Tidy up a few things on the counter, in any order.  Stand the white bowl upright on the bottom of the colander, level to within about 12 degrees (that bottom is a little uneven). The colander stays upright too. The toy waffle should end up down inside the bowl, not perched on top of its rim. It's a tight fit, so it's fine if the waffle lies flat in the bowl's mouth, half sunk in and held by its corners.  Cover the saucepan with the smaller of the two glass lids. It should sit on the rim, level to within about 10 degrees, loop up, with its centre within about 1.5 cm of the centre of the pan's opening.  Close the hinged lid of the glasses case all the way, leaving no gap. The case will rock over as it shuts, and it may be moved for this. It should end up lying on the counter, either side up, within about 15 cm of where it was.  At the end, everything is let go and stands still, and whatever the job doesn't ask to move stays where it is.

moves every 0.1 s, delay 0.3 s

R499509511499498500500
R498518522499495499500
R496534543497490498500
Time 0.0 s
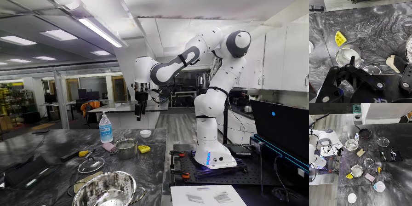C508 R477549438489598519478516404085e600454428

R494546561497485498500
R493556573496481497500
R492561577496478496500
R491563578496476495500
R489563578496475494500
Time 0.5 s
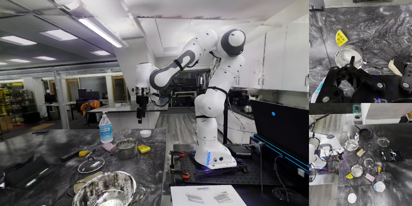C508 R477560451489598514490512401085e593452431

R487563579496474494500
R484563579496474494500
R482569571498475494500
R481576564499476493500
R482577548501479494500
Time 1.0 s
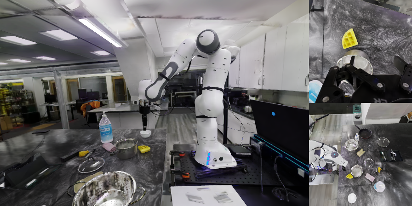C508 R477583478492600503519504402085e570451438

R484575537501482494500
R487561525501487496500
R488547517501491498500
R488527512501494500500
R489511509500496501500
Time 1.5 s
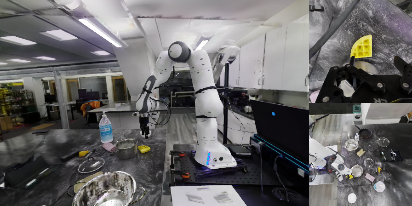C508 R476606493499600499540500409085e541457443

R490501507500498502500
R490497506500499503500
R492496505
R493497504
R495498504
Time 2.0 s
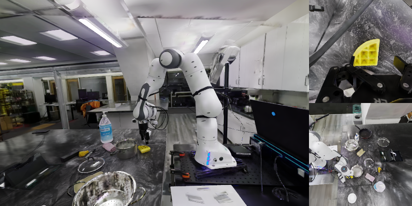C508 R474616495502600500546499411085e530464446

R496498502
R498499501
hold
hold
hold
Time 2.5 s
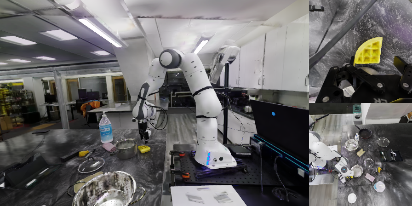C508 R473615497500600500546500411085e530464446

hold
R501511502500502500500
R500522504500504500500
R501530504500503499500
R501534504
R499533504
R498531503
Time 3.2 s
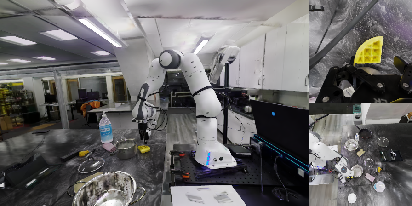C508 R473618497499600499544500410085e528465447

R497527503
R497525503
R497517503
R498511503
R498506503
